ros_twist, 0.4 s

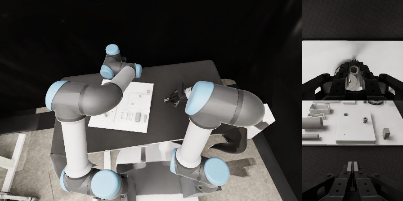R 479 -103 70, 18 77 -62, 98 -22 1, 1. L 685 199 66, 0 0 -100, -23 -97 0, 14. Camera -118 43 1085, 51 -3 -86, -10 -99 -2

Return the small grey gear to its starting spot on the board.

right_twist: {linear: {x: 0.000, y: 0.000, z: 0.000}, angular: {x: 0.00, y: 0.00, z: 0.00}}
right_gripper: {position: 0.000}
left_twist: {linear: {x: -0.027, y: -0.040, z: -0.011}, angular: {x: 0.00, y: 0.00, z: 0.00}}
left_gripper: {position: 0.000}
